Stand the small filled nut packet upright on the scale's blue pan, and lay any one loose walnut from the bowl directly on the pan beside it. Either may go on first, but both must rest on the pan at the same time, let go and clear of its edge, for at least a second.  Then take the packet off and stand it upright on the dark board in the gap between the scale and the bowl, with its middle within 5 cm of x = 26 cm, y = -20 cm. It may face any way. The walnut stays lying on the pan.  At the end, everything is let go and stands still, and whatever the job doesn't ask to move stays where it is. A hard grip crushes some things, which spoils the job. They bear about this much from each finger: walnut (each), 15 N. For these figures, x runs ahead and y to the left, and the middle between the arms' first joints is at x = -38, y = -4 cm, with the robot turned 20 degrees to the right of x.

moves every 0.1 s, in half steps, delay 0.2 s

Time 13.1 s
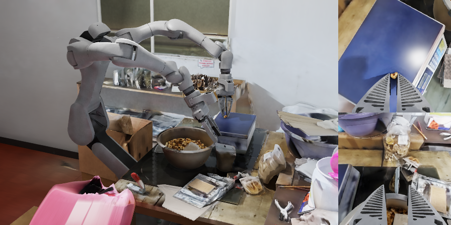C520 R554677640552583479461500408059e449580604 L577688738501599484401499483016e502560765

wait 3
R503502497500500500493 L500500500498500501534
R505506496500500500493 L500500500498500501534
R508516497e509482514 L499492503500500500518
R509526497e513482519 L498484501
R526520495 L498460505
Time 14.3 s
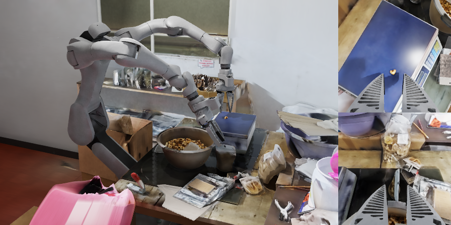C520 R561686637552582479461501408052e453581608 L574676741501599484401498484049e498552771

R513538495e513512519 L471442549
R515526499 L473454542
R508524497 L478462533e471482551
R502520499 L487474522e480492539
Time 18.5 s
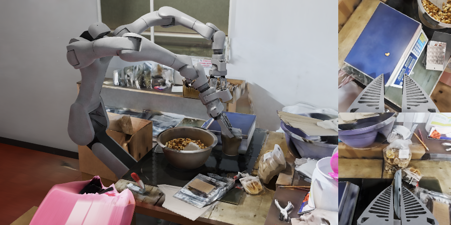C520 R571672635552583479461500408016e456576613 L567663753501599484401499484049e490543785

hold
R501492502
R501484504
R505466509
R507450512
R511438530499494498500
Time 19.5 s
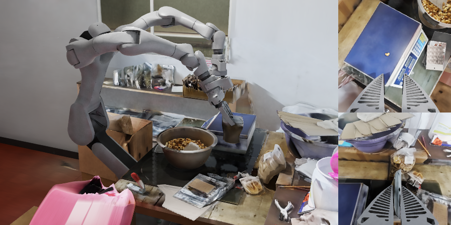C520 R574655647554583483469500405016e457570618 L567663753501599484401499484049e490543785

R504502611500470500500
R503508620500466500500
R503506620498468501500
R501506610498470501500
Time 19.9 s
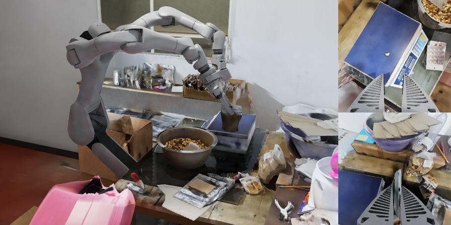C520 R575653671556582495490501400016e461570625 L567663753501599484401499484049e490543785

R503504603500472500500e518524544
R502506589500476500500e517528541
R498514577499478503500
R498516566499482503500
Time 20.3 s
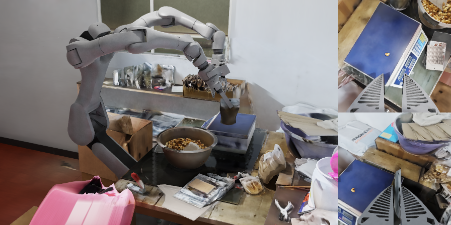C520 R575653690556582505509500400016e464572634 L567663753501599484401499484049e490543785

R502516559500484500500
R502526546500488500500
R500534536500490500500
R497540522500494500500
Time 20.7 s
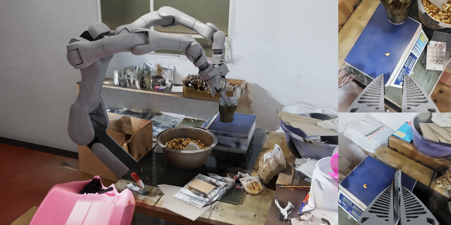C520 R576656702556582511519501402016e466576639 L567663753501599484401499484049e490543785

R498540507e504534505
R501530502e503530503
R498524501
R501512497
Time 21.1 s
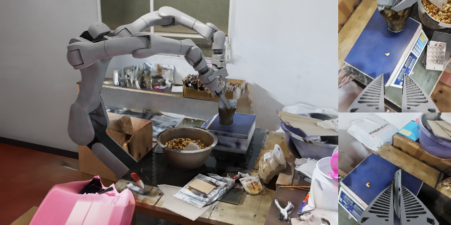C520 R576662704555582512521501402016e466579641 L567663753501599484401499484049e490543785

R503504497
R504502499
hold
hold
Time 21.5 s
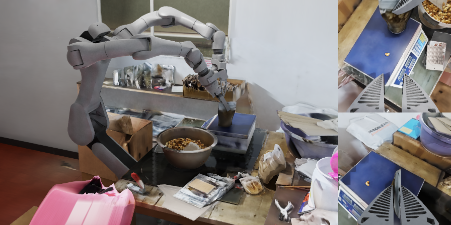C520 R575663704555583512521501402016e466581641 L567663753501599484401499484049e490543785

hold
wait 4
R499502498498498501540
R499502498498498501540
R497502499499500503539
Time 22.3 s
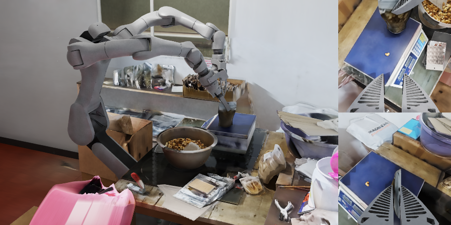C520 R576663704556582512521500402032e466581641 L567663753501599484401499484049e490543785

R497500499501500502520
R496502501500500500509
hold
hold
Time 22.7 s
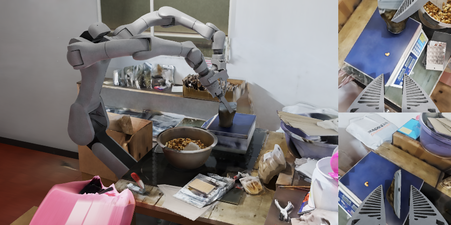C520 R575664704555583512521500402069e466581642 L567663753501599484401499484049e490543785

hold
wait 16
R500500500500500500460
R500500500500500500460
R500498500500500500461
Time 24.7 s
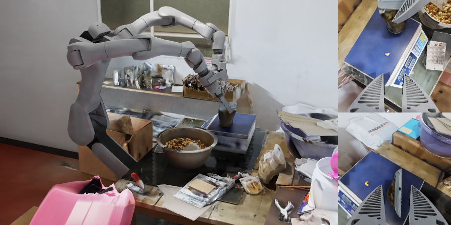C520 R576663704555583512521500402038e466581641 L567663753501599484401499484049e490543785

R500498500500500500485
R500500500500500500493
R500500500500500500495
R500500500500500500495
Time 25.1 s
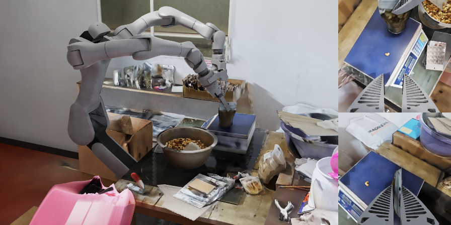C520 R576663704555583512521500402016e466581641 L567663753501599484401499484049e490543785

R500500500500500500495
R500490500500500500505
R500482500
R500470489
R500464477
R500474453
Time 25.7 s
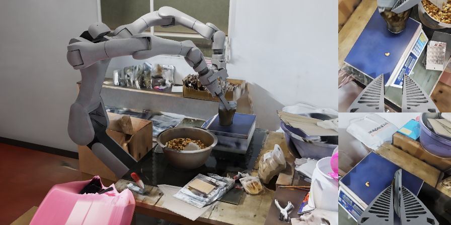C520 R576660702555583511520500402016e466579639 L567663753501599484401499484049e490543785

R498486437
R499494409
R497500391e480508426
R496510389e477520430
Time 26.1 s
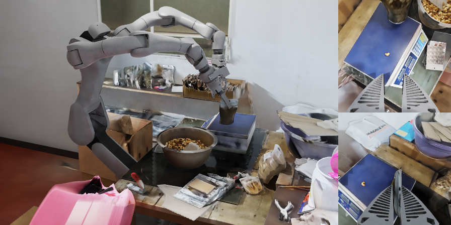C520 R576656692555582512521501402010e464577632 L567663753501599484401499484049e490543785

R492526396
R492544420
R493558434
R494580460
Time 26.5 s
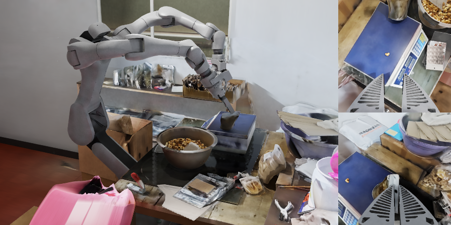C520 R576659671556582512521500402011e460580620 L567663753501599484401499484049e490543785

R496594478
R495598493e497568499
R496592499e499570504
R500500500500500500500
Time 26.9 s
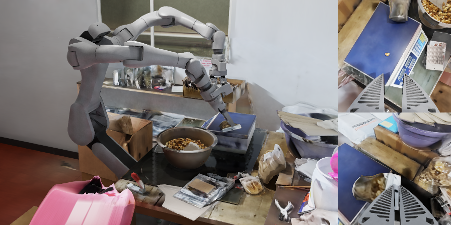C520 R576675666556582512521499402011e458586617 L567663753501599484401499484049e490543785

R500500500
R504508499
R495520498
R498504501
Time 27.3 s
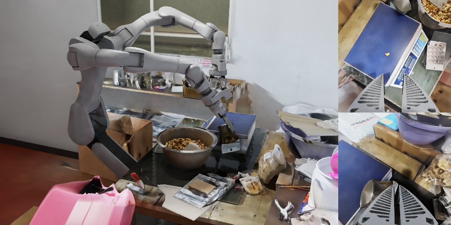C520 R576679666556582512521499402011e458591617 L567663753501599484401499484049e490543785

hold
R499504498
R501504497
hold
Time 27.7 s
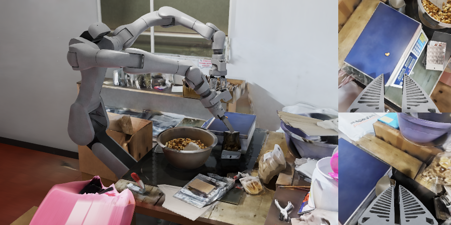C520 R576679666556582512521500402011e458592617 L567663753501599484401499484049e490543785

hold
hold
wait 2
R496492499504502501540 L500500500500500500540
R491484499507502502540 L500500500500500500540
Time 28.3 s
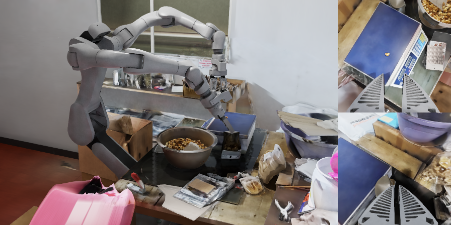C520 R576680666556582512521500402020e457592615 L567663753501599484401499484058e490543785

R483460500518504502532 L500500500500500500537
R476442498525504504514 L500500500500500500520
R468436488534506505506 L502500493498500501509
R464434488542508504500 L502500487496502499500
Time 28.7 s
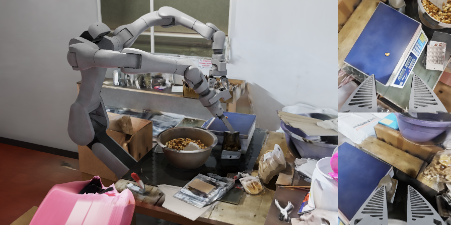C520 R572672666555581522518514403059e453591609 L567663753501599484401499483103e490544785

R462442482549510506500 L502502470493504498500
R463450479551510507500e438532441 L503504456489506498500
R461462476551512507500e439544450 L505504439485508499500
R456480478552512509500 L508506427482510498500
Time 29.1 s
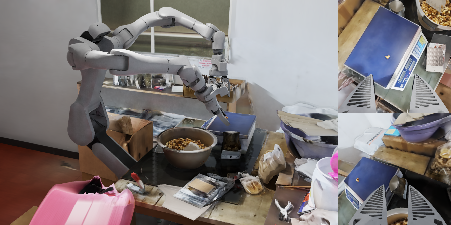C520 R565659663555571545512547413059e443593598 L568663746502597478401499487103e491545785

R458482479554510508500 L511508413480512497500
R461478480554510508500 L511510400477514495500
R464480477554512508500 L510512397475514496500
R467480478554510508500 L509512395473514497500e524544496
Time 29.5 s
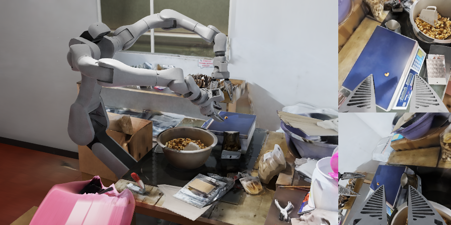C520 R558654659555551566503577437059e432601591 L570663728502593463400501496103e494550783

R467482478554510508500 L511514394475514496500e526550491
R467482478552510509500 L508526404477514495500
R465484481552510509500e461556499 L509534407482512496500
R465480481554510508500e463558503 L508536406485508499500
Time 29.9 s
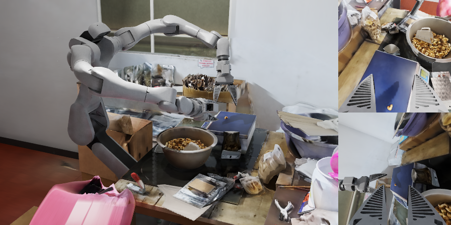C520 R552648655559526577496595470059e424609589 L573665706501585447400505505103e498557779

R462496482550510510500 L506542417492506501500
R467492484548510508500 L504544428496504499500
R474484486541508507500 L504540439e516538462
R476488487534506505500 L502536446
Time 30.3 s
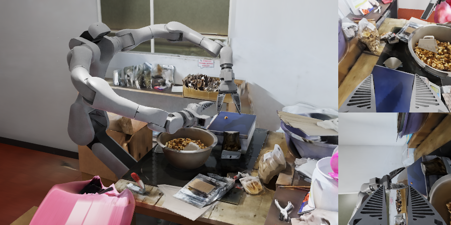C520 R546645651563502577490599506059e418618590 L575671690500581442401506509103e503565771

R481488490527504503500 L501540468
R485492493523502505500 L501530472
R490492495516502503500 L503518478
R492496501511502500500 L500510483
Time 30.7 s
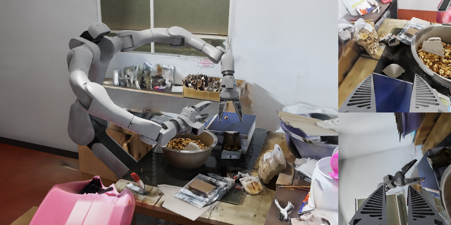C520 R543644649566490575488597523059e415622590 L575677683500582442401506509103e505570765

R496496501506500500500e493512505 L500504489
R500496500 L502500493
L501498496
R497498503 L501498496
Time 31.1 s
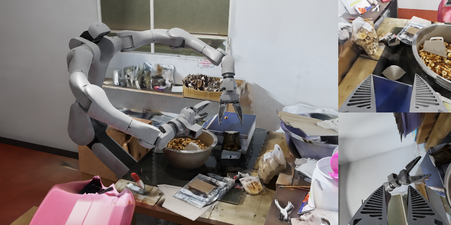C520 R542644649567487574488596527059e414624591 L576679682500582442401506509103e505571763

R499496503 L501498496
R498496501 L501498496
R500496500
hold
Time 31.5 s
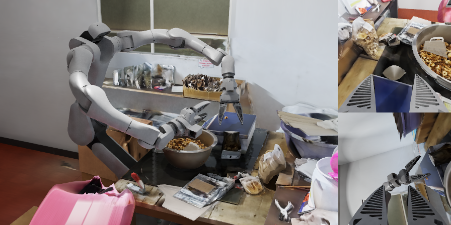C520 R542643649566487574488596527059e414624591 L576678682500581442401506509103e505571763

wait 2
L500506494500500500509
L500514489500500500509
L500528481500502500505
L499538475
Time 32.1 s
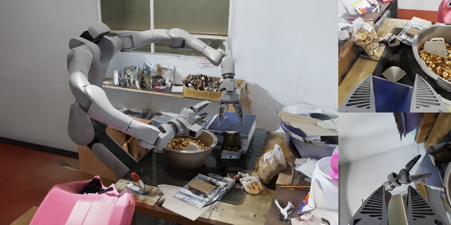C520 R542643649566487574488596527059e414624591 L576680680500581442401506509111e505573761

L498536475
L498530482
L498526484
L500524483
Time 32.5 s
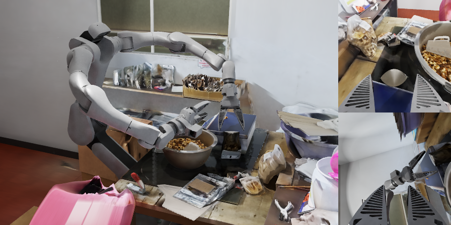C520 R542643649566487574488596527059e414624591 L576686676499581442401506510111e506577757

L501524485
L499524485
L498518488
L497514491
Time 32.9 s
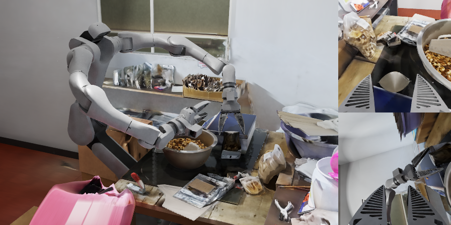C520 R542643649566487574488596527059e414624591 L576691672499581442401506510111e506581753

L499508496
hold
hold
hold
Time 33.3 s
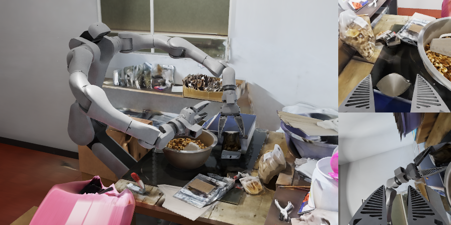C520 R542643649566487574488596527059e414624591 L575692671499581442401506510111e506582751

hold
L500498500500502500460
L500498500500502500460
L499504503501500502465
L495512510503500501479
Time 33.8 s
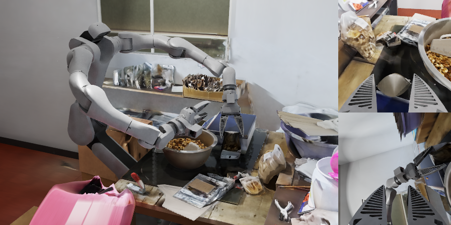C520 R542643649566487574488596527059e414624591 L576690670499580440401507510082e506582751

L495512510503500501482
L495512510503500501482
L495512510503500501483
L495504510
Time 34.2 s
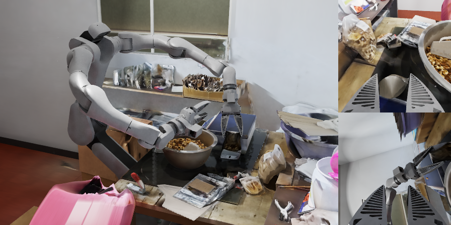C520 R542643649566487574488596527059e414624591 L576690670499580440401507510079e506582751

L496496508
L496486508
L498478507505500502488
L500466511503500501492
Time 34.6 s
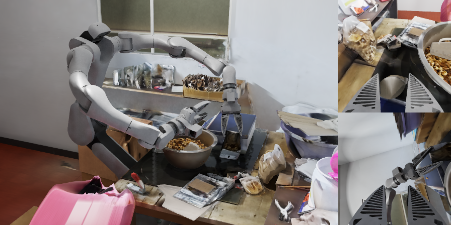C520 R542643649566487574488596527059e414624591 L575687669498580440401506511068e506580752

L502456512502500499495
L504434518494498502500
L503418520484496504500
L499416528472494506500e494484596
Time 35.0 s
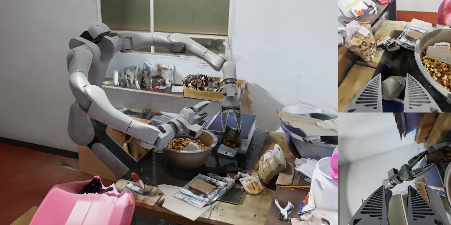C520 R542643649566487574488596527059e414624591 L575677671497578438401505510060e506575757

L500500500500500500500
L500500500500500500500
L491478486492502501500
L504482505
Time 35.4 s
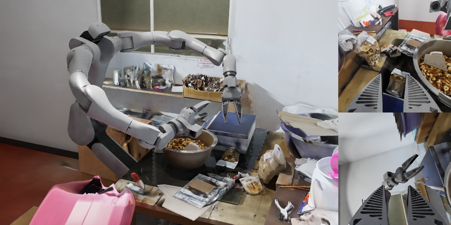C520 R542643649566487574488596527059e414624591 L574670670497573432401504509060e505573763

hold
hold
hold
L501502502504498501540
L502506499508498499540
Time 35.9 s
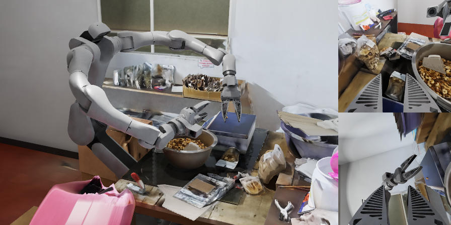C520 R542643649566487574488596527059e414624591 L575669671497573431400504509070e505572763

L506518498516494496540
L508528497523492494524
L509536497533490492512
L512540493540488492500
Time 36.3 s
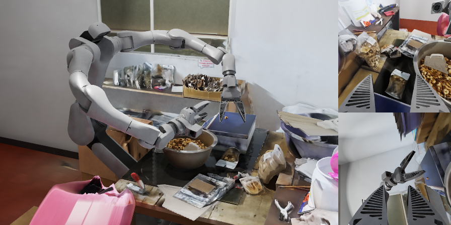C520 R542643649566487574488596527059e414624591 L575672670501578438400505505117e505570759

L512540491538490493500
L512540491535490492500
L511542494533490492500
L506544494530492494500
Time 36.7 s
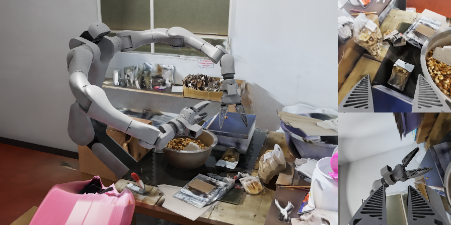C520 R542643649566487574488596527059e414624591 L578679669510591460400510498119e503568745

L498552490519494495500e482540428
L491560488514496497500
L492562495508498499500
L489562498
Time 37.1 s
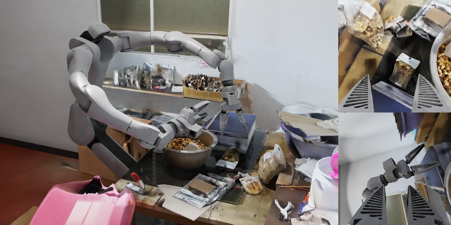C520 R542643649566487574488596527059e414624591 L578690666515596475401514495119e499574729

L492560503
L493556505
L495550504
L495542504
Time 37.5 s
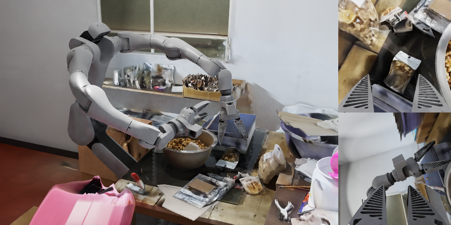C520 R542643649566487574488596527059e414624591 L577700666514596475401513495119e498580726

L497530503
L499520504
L503510503
L503504503
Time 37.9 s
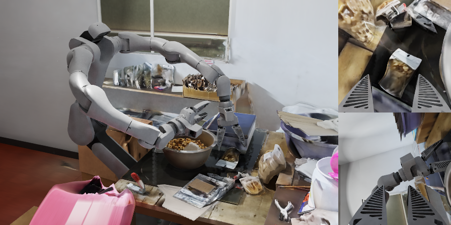C520 R542643649566487574488596527059e414624591 L575706666514596475401513495119e498584725

L503500503
L503500503
L503500503
L501500504
hold
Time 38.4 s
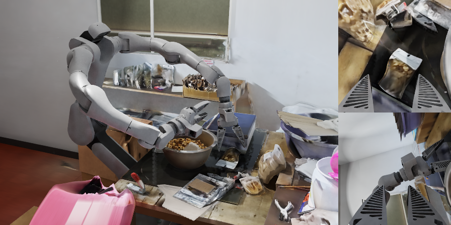C520 R542643649566487574488596527059e414624591 L576706666514596476401513495119e498585725

L503500503
L503500503
hold
hold
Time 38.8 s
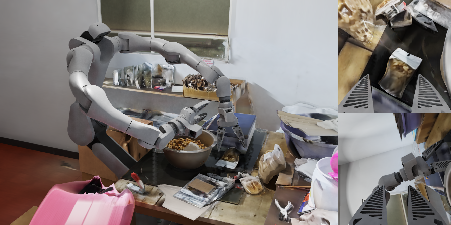C520 R542643649566487574488596527059e414624591 L576706666514596476401514495119e498585725

hold
L500504500
L500508500
L497512499
L495514498
L497514497
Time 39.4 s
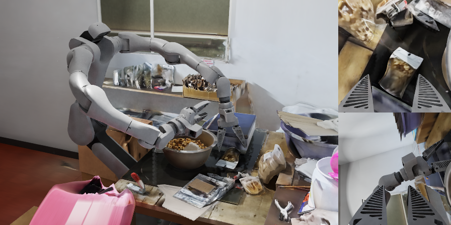C520 R542643649566487574488596527059e414624591 L576708667515596476401514494119e498586725

L497512499
L495512498
L497514497
L497514497
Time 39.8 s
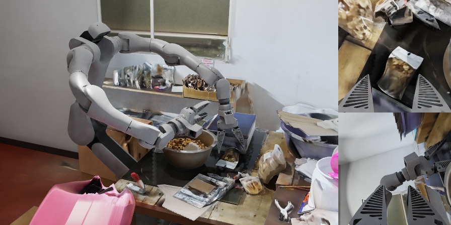C520 R542643649566487574488596527059e414624591 L576710667515596476401514494119e497587724

L493514498
L495514498
L497514497
L495508498
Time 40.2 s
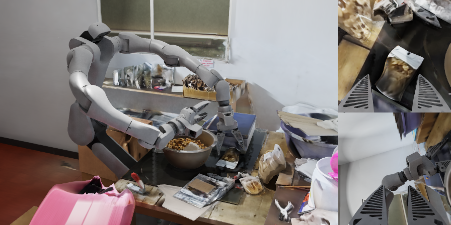C520 R542643649566487574488596527059e414624591 L576712666515596476401514494119e497589723

L493508498
L496510499
L497514499
L497512499
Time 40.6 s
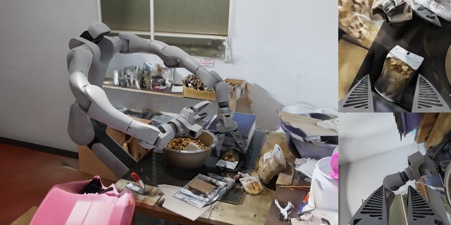C520 R542643649566487574488596527059e414624591 L575714666515596476401514495119e497590723

L495512498
L495512498
L493512498
L494512500
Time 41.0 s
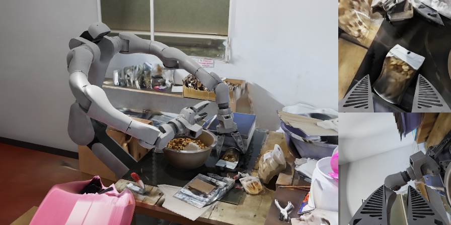C520 R542643649566487574488596527059e414624591 L575716666515596476401514494119e496592722

L497508499
L497504499
hold
hold
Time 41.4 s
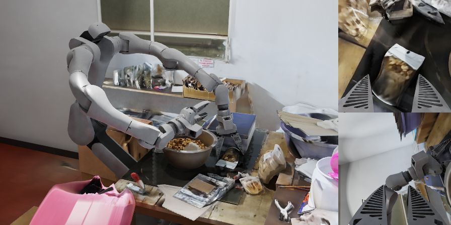C520 R542643649566487574488596527059e414624591 L574717666515596476401514495119e496593722

hold
hold
L500500500500500500495
L500500500500500500495
L499500498500500500495
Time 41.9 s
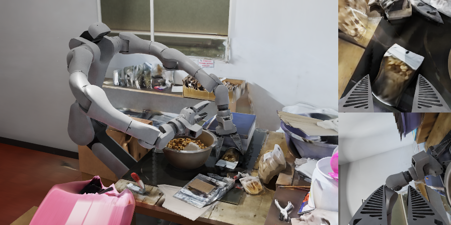C520 R542643649566487574488596527059e414624591 L574717666515596476401514495115e496593722

L499500498500500500495
L499500498500500500495
L500502500500500500495
L498502501500500500495
